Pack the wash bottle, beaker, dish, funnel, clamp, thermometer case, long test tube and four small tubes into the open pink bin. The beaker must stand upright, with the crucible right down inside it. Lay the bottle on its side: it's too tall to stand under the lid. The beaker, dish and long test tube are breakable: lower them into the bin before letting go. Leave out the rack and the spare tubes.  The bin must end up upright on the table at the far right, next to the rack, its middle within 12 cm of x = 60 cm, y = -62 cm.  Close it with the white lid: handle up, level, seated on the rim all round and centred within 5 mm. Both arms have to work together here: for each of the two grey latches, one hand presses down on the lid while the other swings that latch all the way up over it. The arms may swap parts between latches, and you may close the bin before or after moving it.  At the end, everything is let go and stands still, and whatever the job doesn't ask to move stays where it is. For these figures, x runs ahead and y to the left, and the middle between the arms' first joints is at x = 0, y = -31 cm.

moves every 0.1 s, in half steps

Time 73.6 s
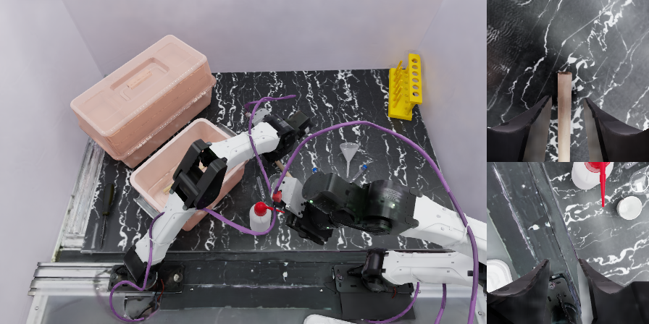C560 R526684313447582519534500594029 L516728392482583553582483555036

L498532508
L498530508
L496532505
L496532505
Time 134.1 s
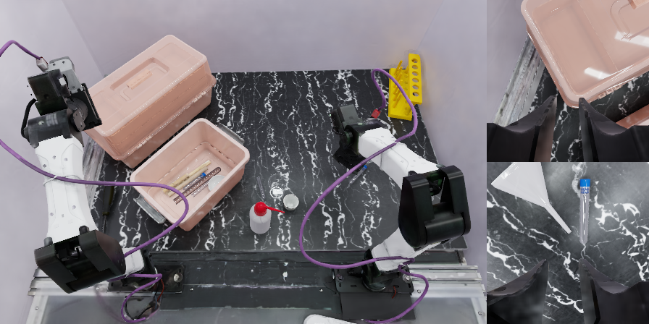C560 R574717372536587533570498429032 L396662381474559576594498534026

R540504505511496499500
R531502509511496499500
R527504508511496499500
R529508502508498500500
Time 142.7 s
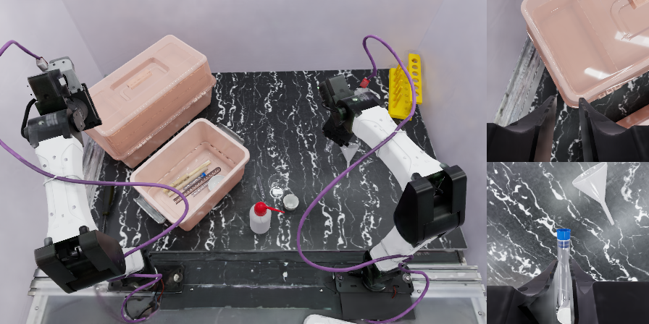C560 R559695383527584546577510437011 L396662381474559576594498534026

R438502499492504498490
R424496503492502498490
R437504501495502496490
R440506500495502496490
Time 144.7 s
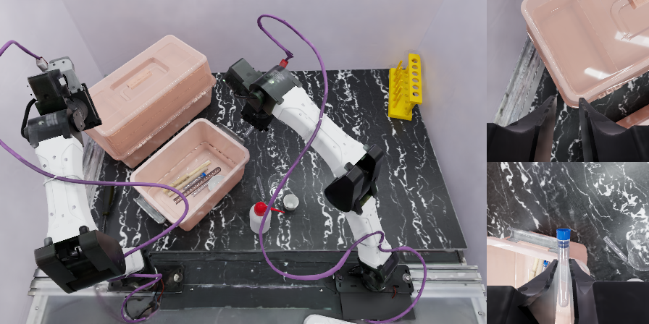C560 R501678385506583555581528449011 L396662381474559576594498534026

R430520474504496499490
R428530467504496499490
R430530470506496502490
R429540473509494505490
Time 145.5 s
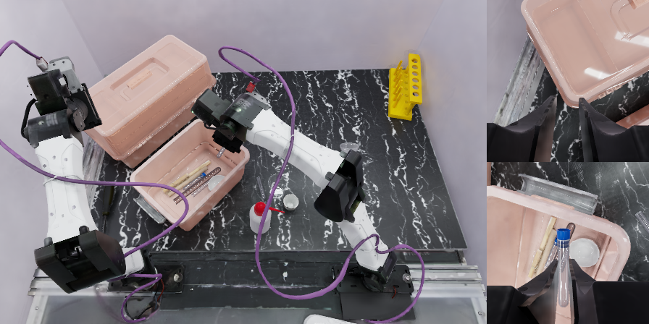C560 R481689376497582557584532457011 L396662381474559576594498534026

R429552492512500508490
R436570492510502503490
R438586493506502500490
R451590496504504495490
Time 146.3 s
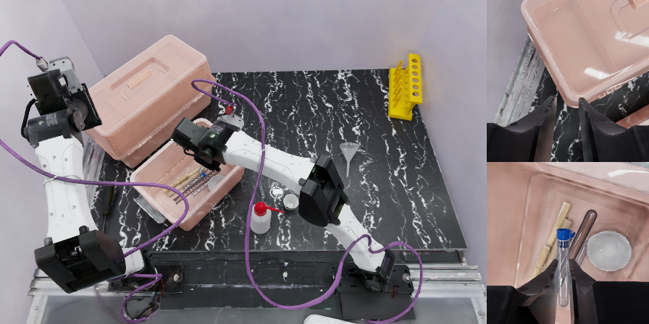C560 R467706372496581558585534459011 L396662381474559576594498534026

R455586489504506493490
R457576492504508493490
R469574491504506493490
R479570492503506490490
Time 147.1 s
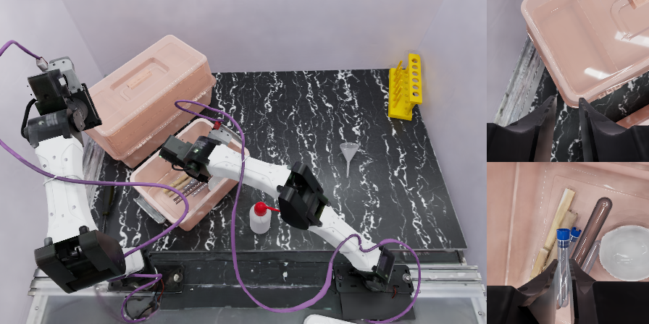C560 R460718371499581558584532457011 L396662381474559576594498534026

R498552493504502493490
R500556494504502493490
R503562490503502490490
R502554492502502492490
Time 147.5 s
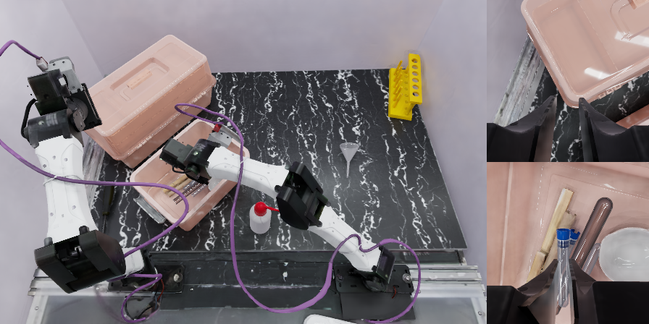C560 R460721371499581558584532457011 L396662381474559576594498534026

R500542494504502493490
R502542492502502492490
R505540491502502492490
R505542491503502490490
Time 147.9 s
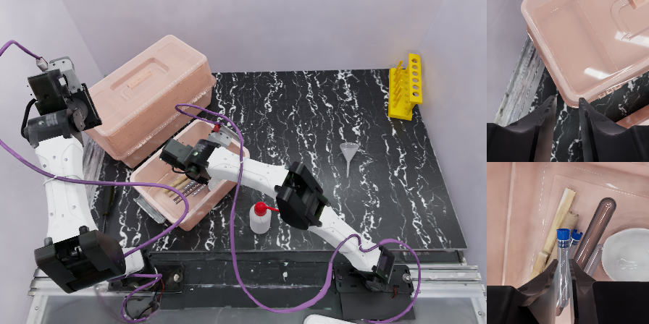C560 R459721372498581559584533457011 L396662381474559576594498534026

R505542491503502490490
R505534491502502492490
R504528493500502494490
R505518497
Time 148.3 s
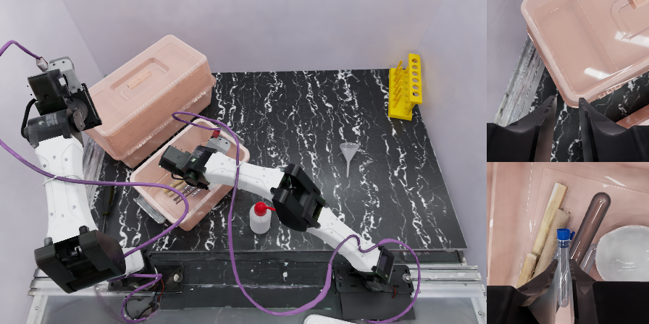C560 R459726370501580559585531457011 L396662381474559576594498534026

R503506503
R503496505
R501494502
R501494502
R501494502
R501494502
R499494502
R498494501
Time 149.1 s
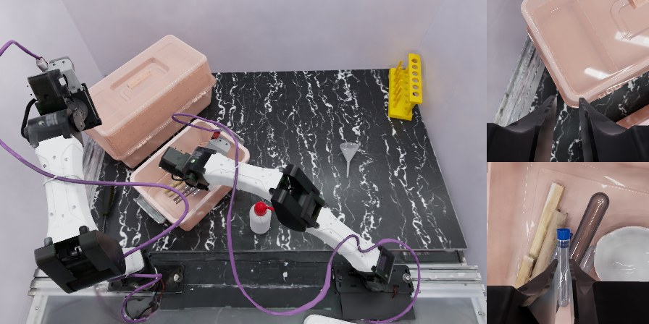C560 R459727370502580560585531456011 L396662381474559576594498534026

R496494501
R498496499
hold
R502504499
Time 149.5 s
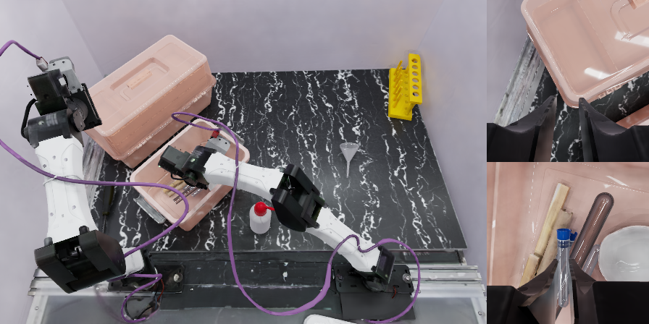C560 R459725370501580560584532456011 L396662381474559576594498534026

R502504499
R503504497
R501504496
R501504496
R502504499
R502504499500500500514
R502504499500500500513
R502504499500500500512
hold
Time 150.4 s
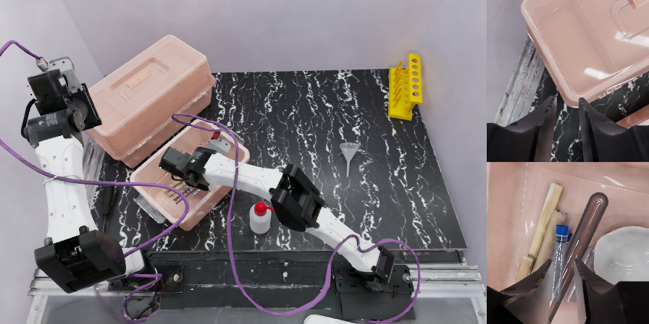C560 R460727370502580559585530456023 L396662381474559576594498534026

R498494501
R498494499
R498494499
R501468498501498502500
R505440495501496504500
R524404505502494507500
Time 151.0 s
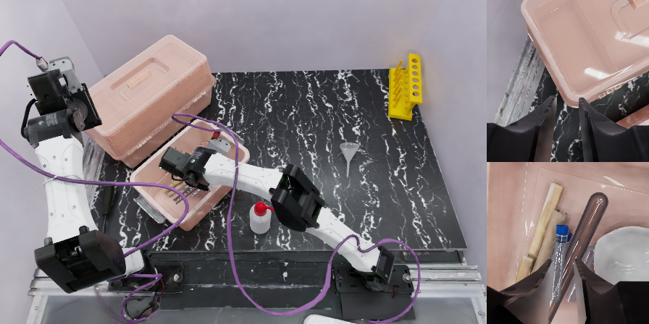C560 R460726370502580559585530456023 L396662381474559576594498534026

R540366513501490511500
R556336522502488513500
R543362525502490513500
R553372527502490509500
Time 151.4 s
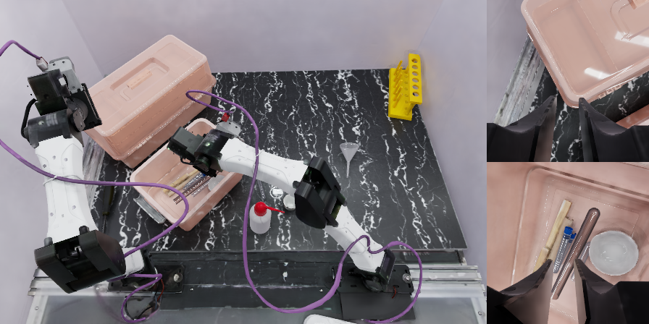C560 R466706373496579562584536459023 L396662381474559576594498534026

R565392519495488503500
R582396511492484498500
R604384515491484495500
R618376517493484496500
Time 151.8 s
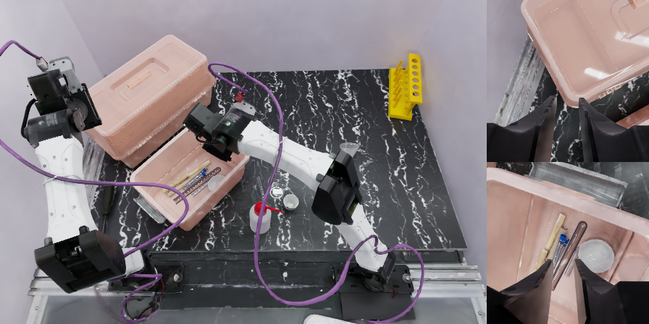C560 R478693376494580559586535462023 L396662381474559576594498534026

R614402516491484493500
R607436512489482488500
R597464509487482486500
R568486501487484486500
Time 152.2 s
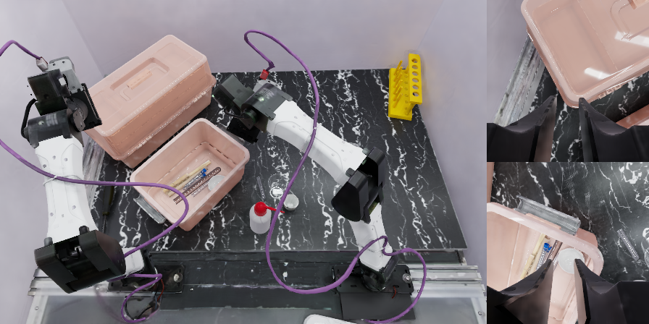C560 R494683381496582557588529463023 L396662381474559576594498534026

R568498501489484488500
R572498502491484489500
R586498506491484489500
R565482514497488497500
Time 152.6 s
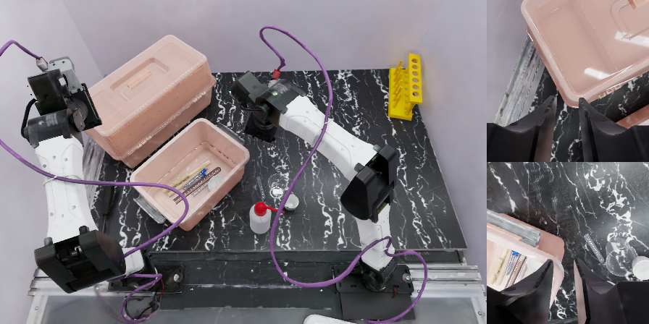C560 R506687381502587550592518465023 L396662381474559576594498534026

R560486515500488500500
R559496511500486500500
R572506510499484498500
R552494515502488501500
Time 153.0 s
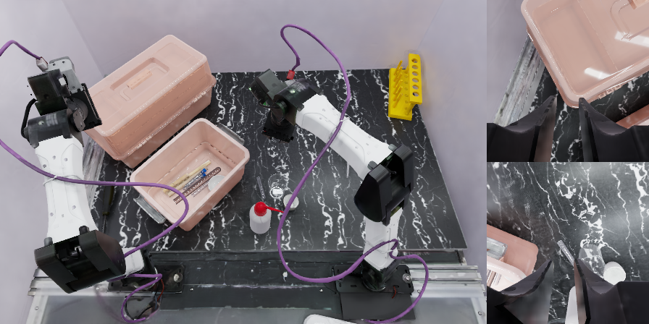C560 R519690382505588546594512467023 L396662381474559576594498534026

R551492517505488504500
R552498515507486504500
R568510511506484502500
R551498517508488502500
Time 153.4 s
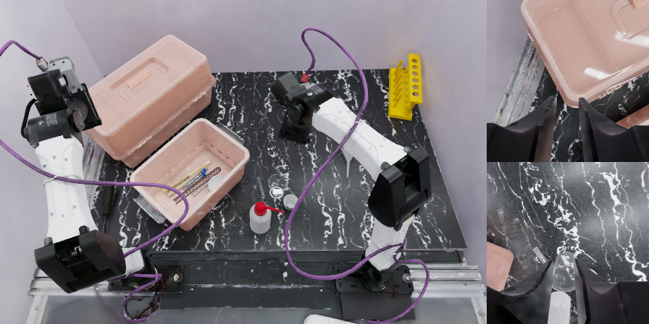C560 R530694381507589545595508469023 L396662381474559576594498534026

R546496519510486503500
R545502517510486503500
R563516512508486502500
R552506515507488504500
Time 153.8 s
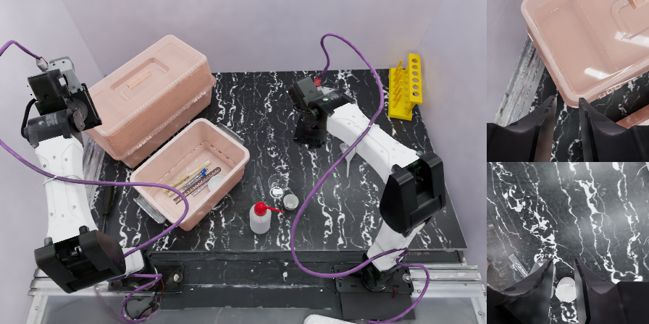C560 R540699381508589544596505472023 L396662381474559576594498534026

R549502518512488503506
R547504518512484503506
R561516513510484501505
R550506514510488503500
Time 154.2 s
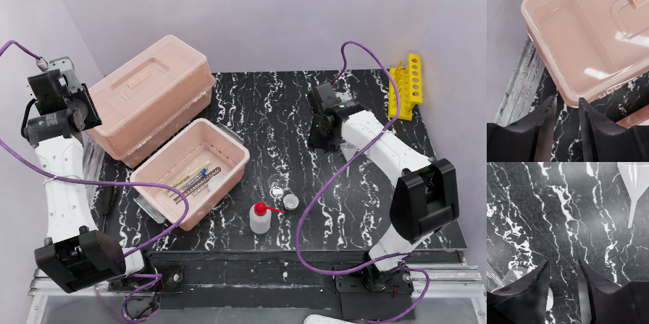C560 R551704380509589544597502475028 L396662381474559576594498534026

R549506518513488504500
R547510518513484504500
R561520513514484502500
R547508518512486501500
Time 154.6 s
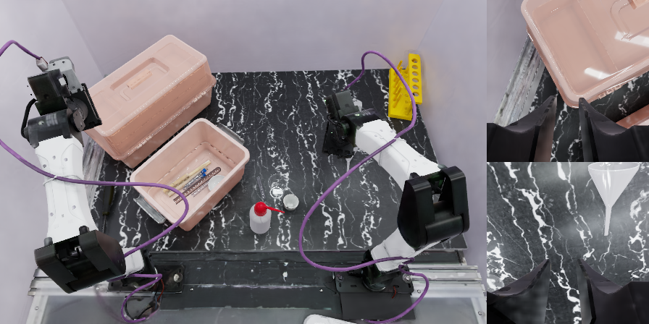C560 R561709378510589544597501477028 L396662381474559576594498534026

R544510521514486502500
R539512524516484502500
R546520519516486502500
R545516519514488502500
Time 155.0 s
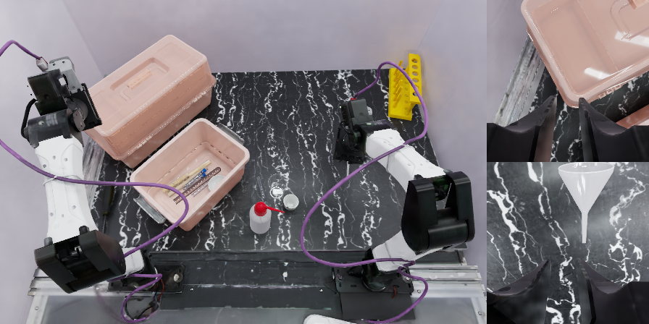C560 R570715377510589545598499479028 L396662381474559576594498534026

R523498527515488504500
R513494529515488504500
R509496527515488504500
R512500522513490504500
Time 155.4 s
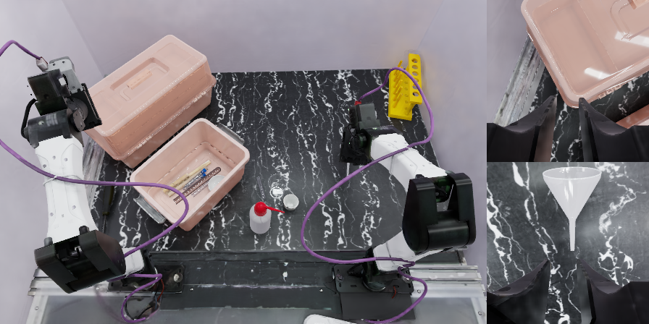C560 R574718378509588547598499482028 L396662381474559576594498534026

R512500522513492504500
R510496524513492504500
R507494525513492504500
R508494523513492504500
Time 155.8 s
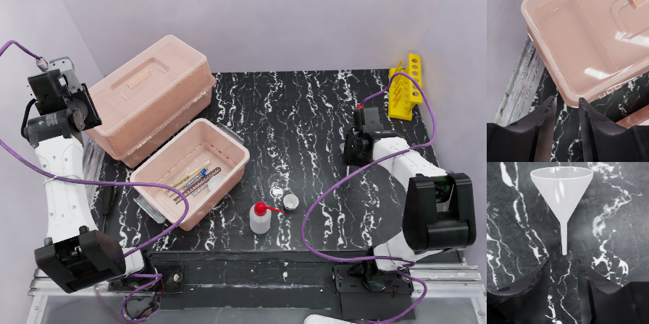C560 R576720377509588547599499483028 L396662381474559576594498534026

R508494523513492504500
R504492522512494503500
R500488523511494505500
R497484524511494505500
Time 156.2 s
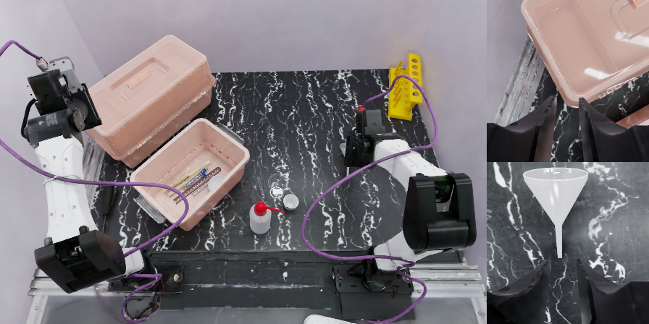C560 R577721378509587548599499484028 L396662381474559576594498534026

R496484522511494505500
R496484520511496505500
R496484520511496505500
R497486518509496505500
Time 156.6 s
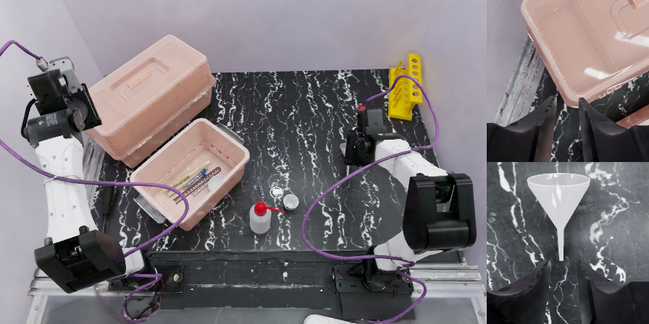C560 R577721379507586550599500485028 L396662381474559576594498534026

R498488514508498502500
R498492508
R499496504
hold
